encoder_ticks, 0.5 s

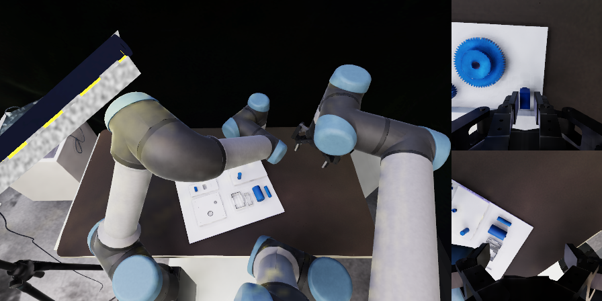R joints -203 -116 116 -88 -89 18, 329 -238 309, -1 3 -100, -65 -76 -1, 85. L joints -225 -58 97 -129 -90 -65, 544 -93 42, 0 0 -100, 36 -93 0, 19. Camera -87 9 934, 57 2 -82, 1 -100 -1
-263,728,3367,1041,1036,2248,85,-507,1388,3155,580,1027,1304,19

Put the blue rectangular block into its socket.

-263,728,3367,1041,1036,2248,85,-505,1388,3157,577,1027,1304,18
